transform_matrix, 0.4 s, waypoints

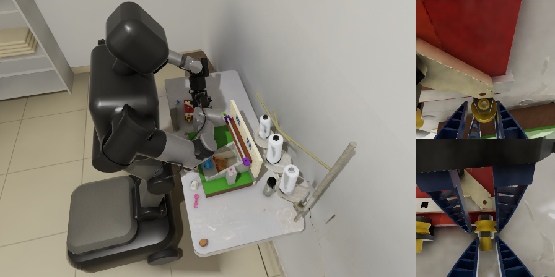R 302 216 34, 8 62 -78, 99 -13 1, 19. L 301 242 32, 1 -51 -86, 98 -14 10, 32. Camera 115 -677 1085, 14 58 -80, 97 -23 0
right matrix: 0.094 0.992 0.082 0.302 0.775 -0.125 0.620 0.216 0.625 0.005 -0.780 0.034; gripper: 0.019
left matrix: 0.172 0.985 0.014 0.301 0.847 -0.141 -0.512 0.242 -0.502 0.100 -0.859 0.032; gripper: 0.032

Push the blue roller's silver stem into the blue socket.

right matrix: 0.096 0.992 0.080 0.301 0.775 -0.125 0.620 0.213 0.625 0.003 -0.781 0.037
left matrix: 0.171 0.985 0.020 0.302 0.851 -0.137 -0.506 0.247 -0.496 0.103 -0.862 0.036; gripper: 0.031
